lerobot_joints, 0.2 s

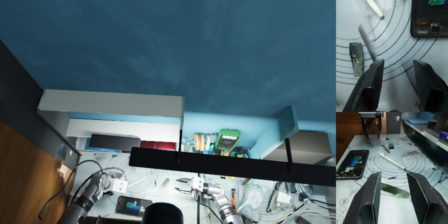R joints -22 -44 30 6 41 -14 60, 231 -39 96, 9 99 -13, 100 -9 -1, 29. L joints -12 93 -17 -20 -7 17 -66, 195 246 54, 0 -14 -99, -100 8 -1, 35. Camera 30 1 1137, 47 3 -88, 8 -100 1
{"right_j1.pos": -22.5, "right_j2.pos": -43.7, "right_j3.pos": 29.8, "right_j4.pos": 6.0, "right_j5.pos": 41.2, "right_j6.pos": -14.4, "right_j7.pos": 60.2, "right_grip.pos": 36, "left_j1.pos": -11.9, "left_j2.pos": 93.0, "left_j3.pos": -16.9, "left_j4.pos": -20.1, "left_j5.pos": -7.2, "left_j6.pos": 16.6, "left_j7.pos": -65.6, "left_grip.pos": 43}

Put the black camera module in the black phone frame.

{"right_j1.pos": -22.5, "right_j2.pos": -43.7, "right_j3.pos": 29.8, "right_j4.pos": 6.0, "right_j5.pos": 41.2, "right_j6.pos": -14.4, "right_j7.pos": 60.2, "right_grip.pos": 36, "left_j1.pos": -28.2, "left_j2.pos": 84.1, "left_j3.pos": -24.8, "left_j4.pos": 8.4, "left_j5.pos": 7.0, "left_j6.pos": -3.0, "left_j7.pos": -76.1, "left_grip.pos": 44}
